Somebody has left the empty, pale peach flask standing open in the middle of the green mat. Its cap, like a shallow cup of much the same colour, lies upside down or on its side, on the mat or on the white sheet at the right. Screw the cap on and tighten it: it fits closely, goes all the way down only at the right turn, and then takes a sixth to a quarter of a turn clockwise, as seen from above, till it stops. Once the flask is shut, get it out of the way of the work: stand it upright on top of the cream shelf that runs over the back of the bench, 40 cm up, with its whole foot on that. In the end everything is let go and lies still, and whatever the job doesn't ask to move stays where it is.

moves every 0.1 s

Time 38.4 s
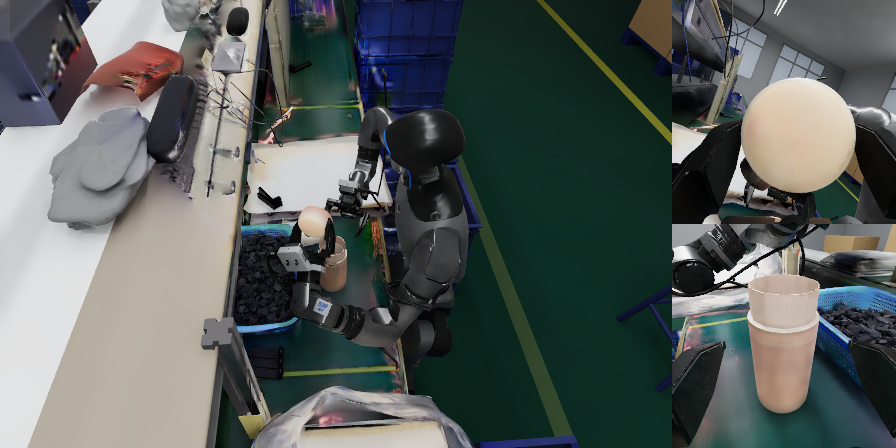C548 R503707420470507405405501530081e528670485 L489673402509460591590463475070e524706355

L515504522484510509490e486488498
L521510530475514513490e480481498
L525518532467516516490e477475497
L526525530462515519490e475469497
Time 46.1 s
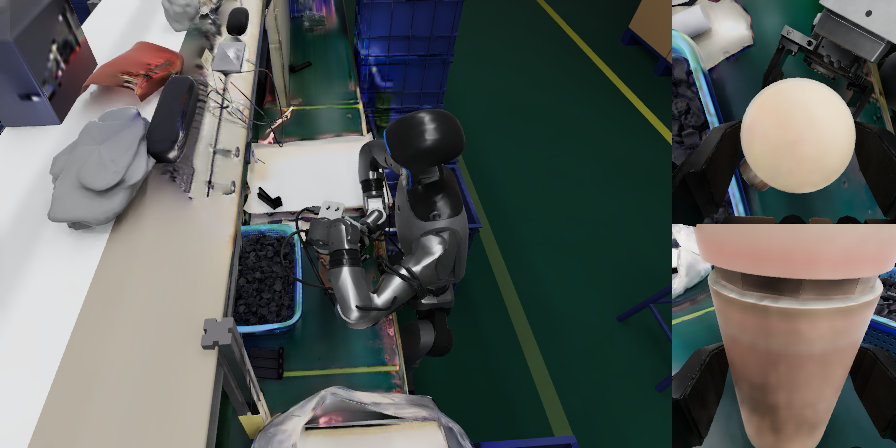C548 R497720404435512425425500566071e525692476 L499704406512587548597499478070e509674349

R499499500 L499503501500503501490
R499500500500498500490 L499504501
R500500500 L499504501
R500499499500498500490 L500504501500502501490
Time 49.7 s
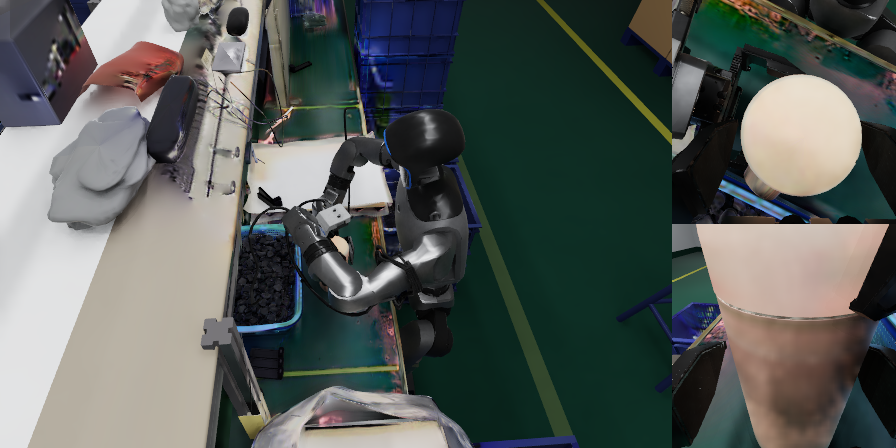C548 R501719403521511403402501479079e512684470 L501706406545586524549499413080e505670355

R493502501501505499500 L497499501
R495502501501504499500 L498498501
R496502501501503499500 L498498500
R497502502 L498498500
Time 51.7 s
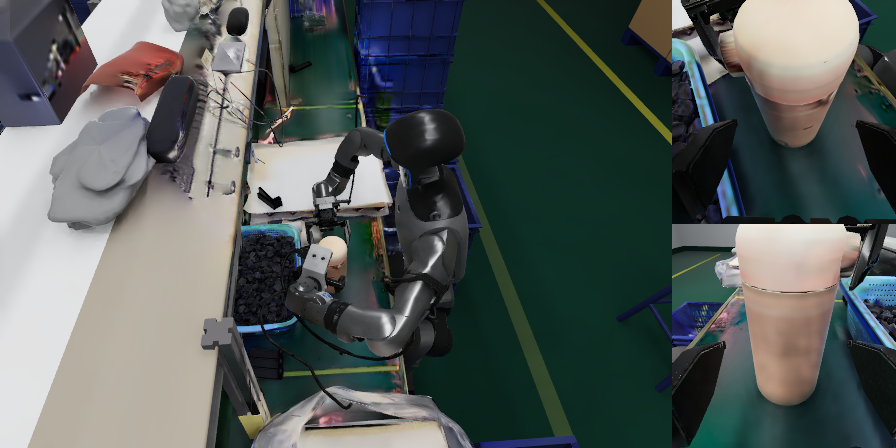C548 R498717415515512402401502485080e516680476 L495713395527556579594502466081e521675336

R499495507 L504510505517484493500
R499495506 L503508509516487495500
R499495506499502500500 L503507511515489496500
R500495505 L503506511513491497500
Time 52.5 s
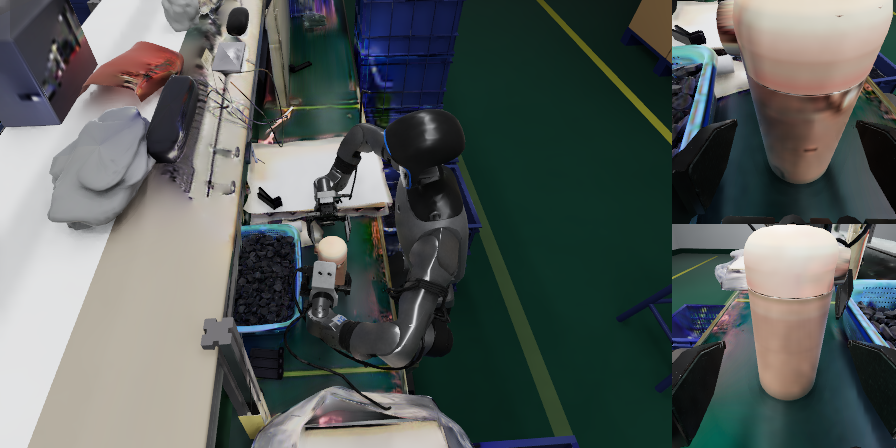C548 R498714418513511401401502487080e518678478 L497718400512532594599502487081e525683335

R500497503 L503505508507496497500
R499497503 L503505506507496498500
R499497503 L503504506506496498500
R499498502 L503504505505497498500
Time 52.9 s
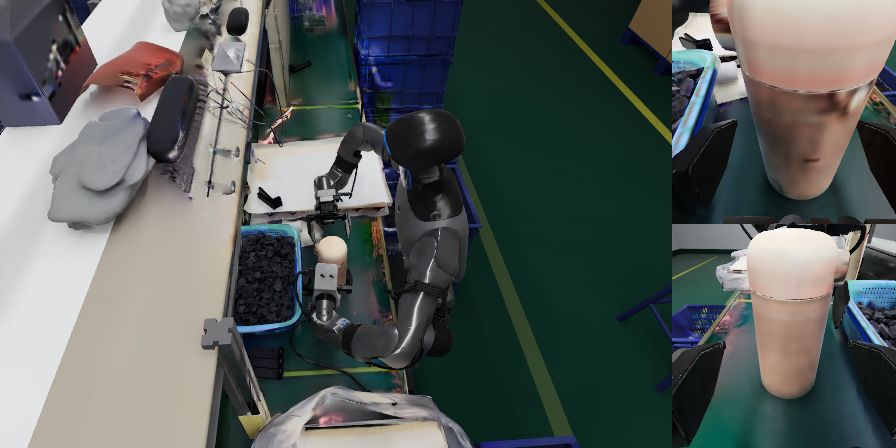C548 R498714419513511401401502487080e518678478 L497720403507524597600502492081e526687336

R499498502 L503503505504498498500
R499498502 L503504504504498498500
R499497502 L503504504504498498500
R499497502 L503504504504498498500
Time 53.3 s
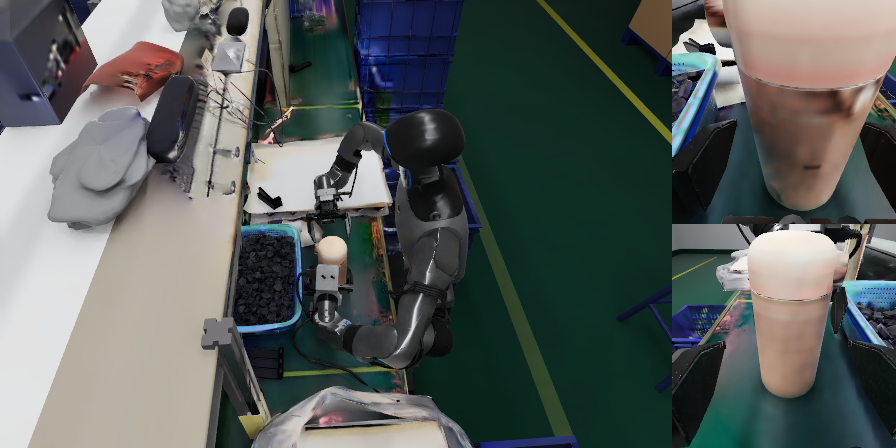C548 R498714419513511401401502487080e518677478 L497720404505521598600502494081e526689336

R500498502 L503504504504498498500
R500498501 L503504504503498498500
R499498502500501501500 L504504504503498498500
R499498502 L504504503503498498500
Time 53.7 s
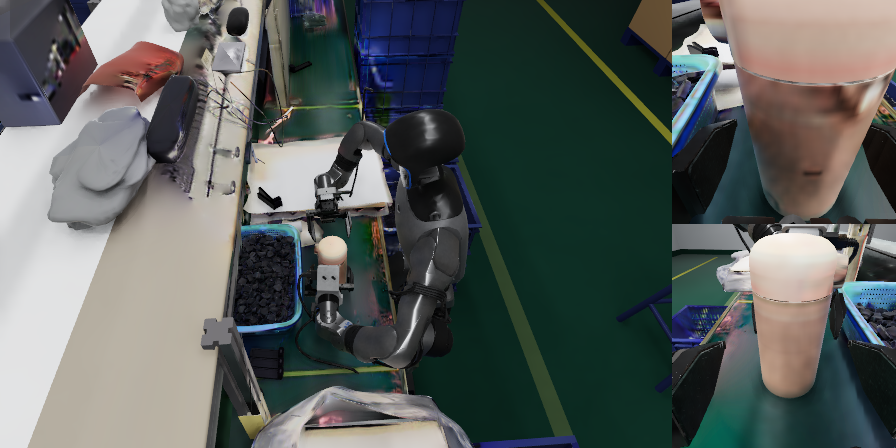C548 R498713420513511401401502487080e519677479 L497721406503516599600501497081e526691337

R499498502 L504504504503499499500
R500498501 L504504504503499499500
R500498501 L504504504503499498500
R500498502 L504504504504499498500
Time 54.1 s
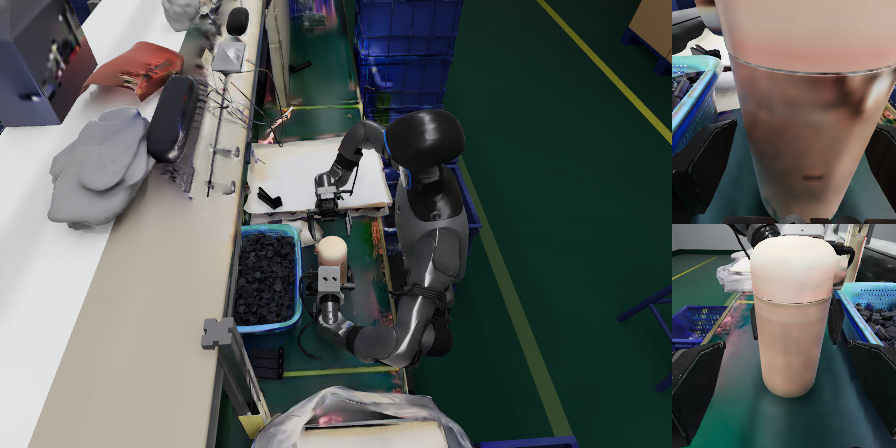C548 R498713420513511401401502488081e519677479 L497722407501513599600501499081e527692338

R500499502 L504503503503499498500
L504503501
L504502500
L504501500501500499460
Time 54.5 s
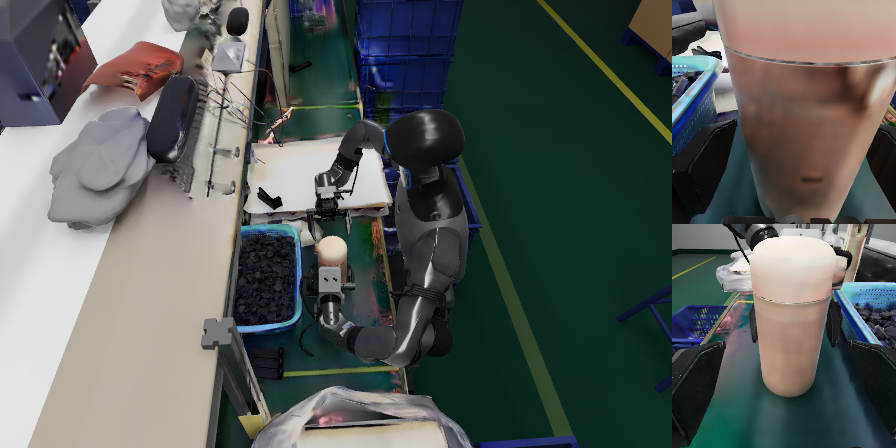C548 R498713420512511401401502488081e519676479 L498722408501511599600500499076e527694339

L504501500501500499460
L502502500500499499460
L502502500500500499460
L502502500500500499460
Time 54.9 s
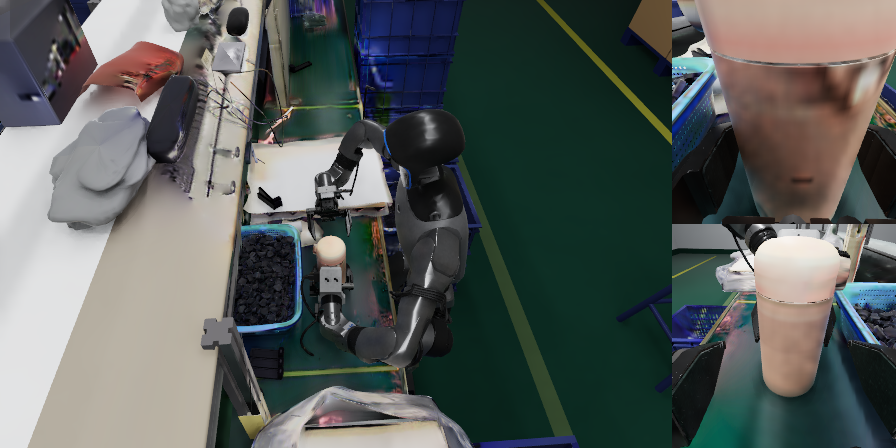C548 R498712421512511401401501488081e519676479 L498722408500511599600500500071e527694339

L502502500
L502502500
L502502500
L502502500
L501502500
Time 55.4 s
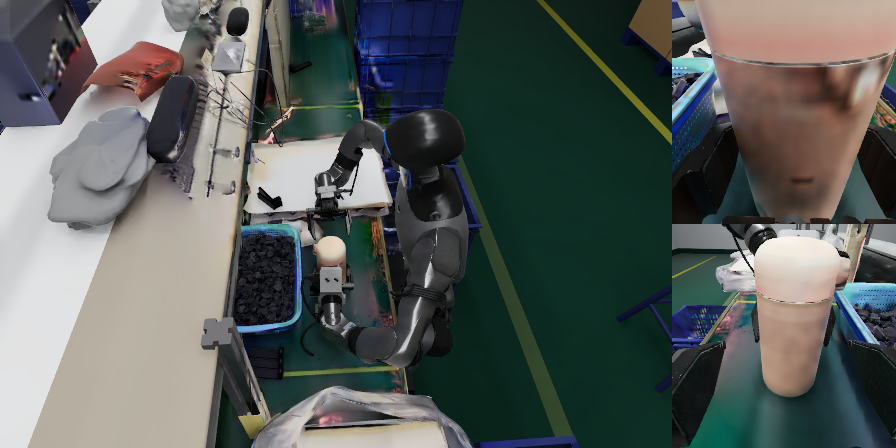C548 R498712421512511401401501488081e519676479 L498722408500510599600500500071e527694339

hold
hold
hold
L502496501499501499490
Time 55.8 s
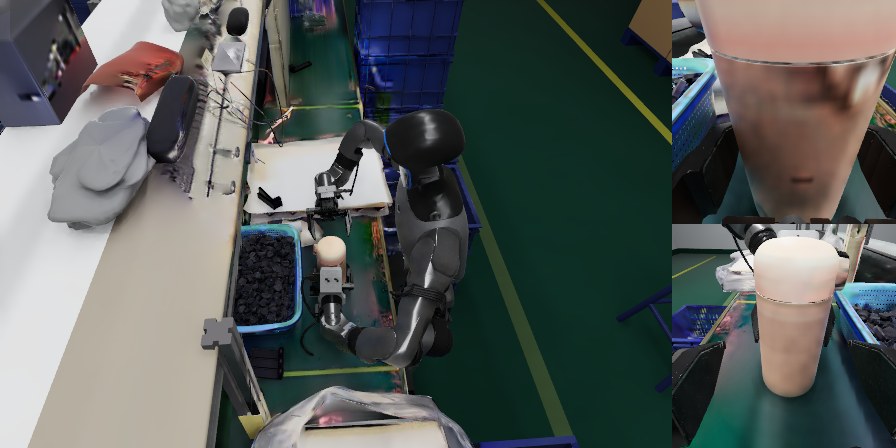C548 R498712421512511401401501488081e519676479 L498722408500510599600500500071e527694338

L503490502499502499490
L505484502500504499490
L505479503502504501490
L503476504503503502490
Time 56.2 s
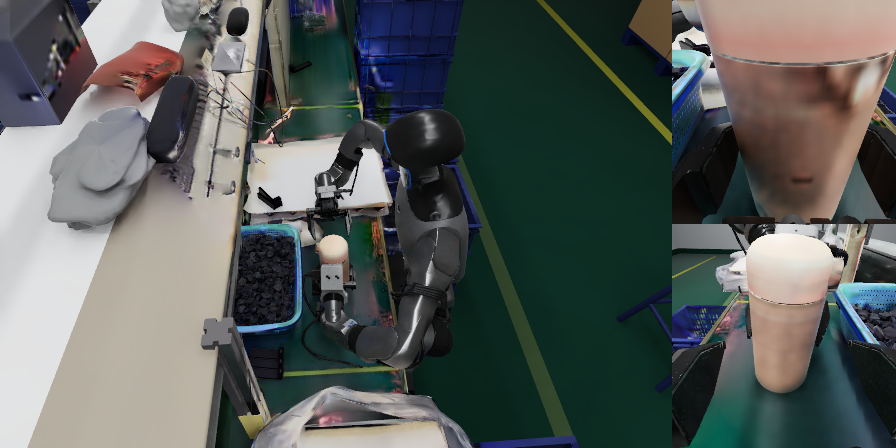C548 R498712421512511401401501488081e519676479 L500721408504515599600496497071e527691337

L500471506505503504490
L499470506505503504490
L500470506505503503490
L500469505505503503490
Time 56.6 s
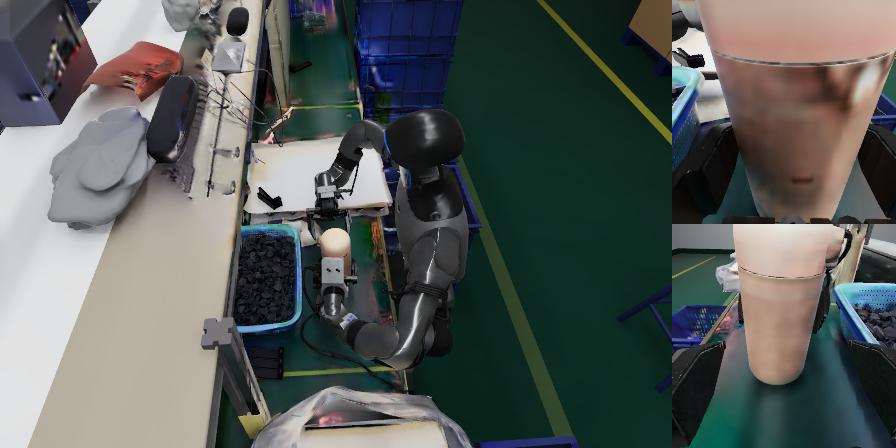C548 R498712421512511401401501488081e519676479 L502716408507516598600496493071e527688336

L499470505505503504490
L498476504505502504490
L497481504505501504490
L496484503505500504490
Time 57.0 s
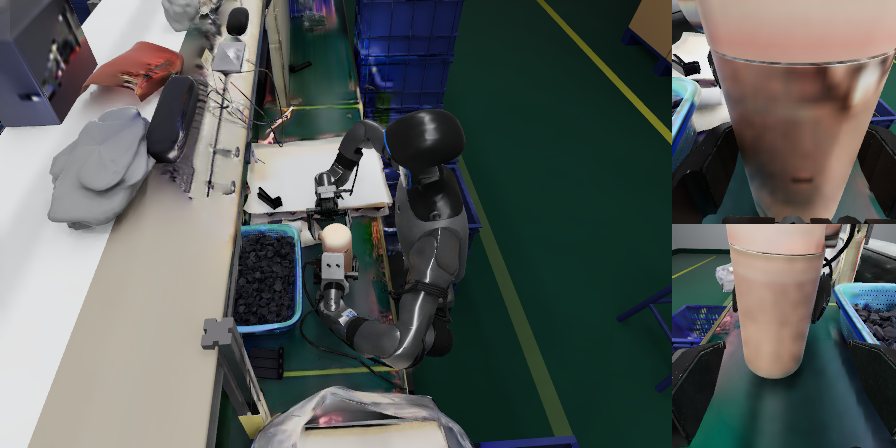C548 R498712421512511401401501488081e519676479 L502714409510516598599495491071e526686335

L496484503505500504490
L496484503505500505490
L495484502505500505490
L496487502505499504490
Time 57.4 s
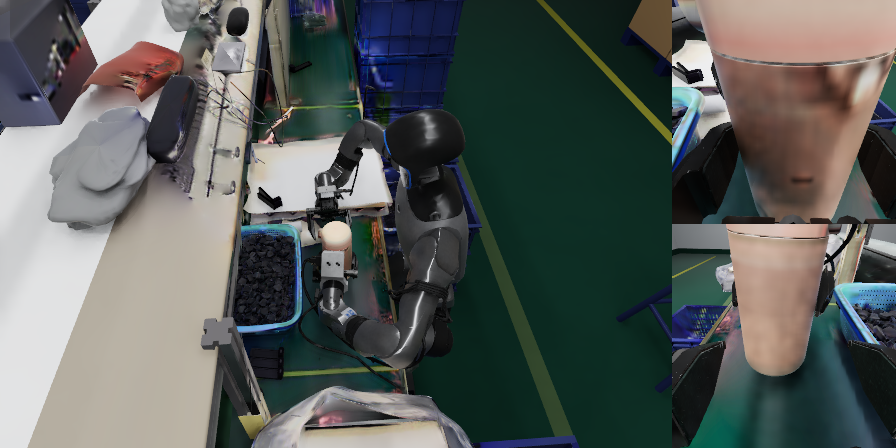C548 R498712421512511401401501488081e519676479 L502711409509513599600498491071e526686335

L497492501503499502490
L499496501
hold
hold
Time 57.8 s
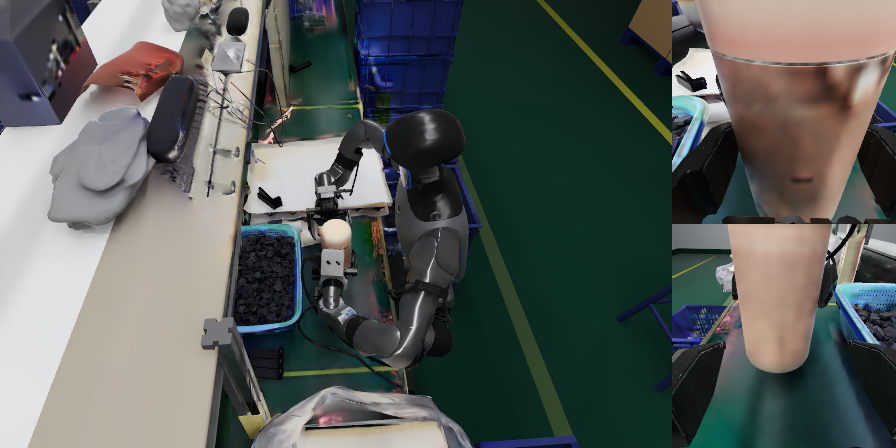C548 R498712421512511401401501488081e519676479 L501710410509511599600499491071e526685335

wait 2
L497499498e499498500
L488494493496499501490e498492498
L476486487493496501490e497483496
L467476480490494500490e498475495
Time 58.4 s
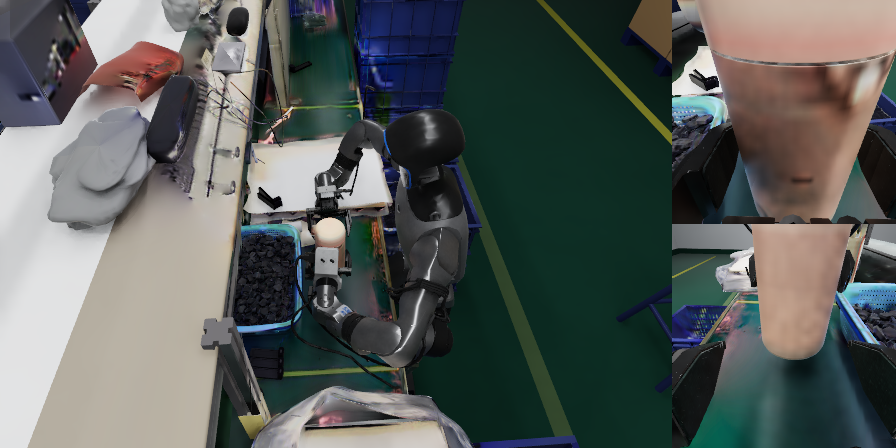C548 R498712421512511401401501488081e519676479 L496706407506517598600501494071e526681334

L463462476491492499490e500470494
L466450474494491498490e503467494
L474440474497491497490e507467495
L484433476501493497490e511469495
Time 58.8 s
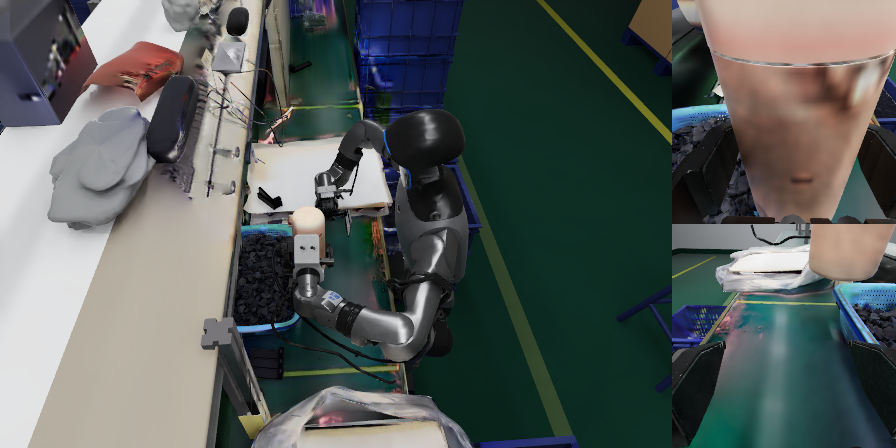C548 R498712421512511401401501488081e519676479 L486690399498524597600502502071e526671332

L495433479503495497490e513473496
L503437482505497497490e513478497
L506450486505498497490e512485498
L505467490504499497490e507491499
